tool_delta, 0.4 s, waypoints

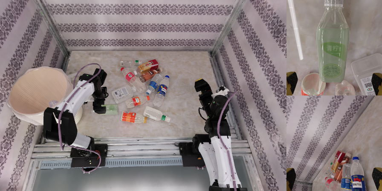R 310 687 446, -9 18 98, 51 85 -11, 92. L -217 835 418, 4 100 4, -8 -4 100, 89. Camera 950, 2 87 49, 100 -2 0

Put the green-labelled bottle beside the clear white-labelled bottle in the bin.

R500500500500500500501 L513500569505505503499
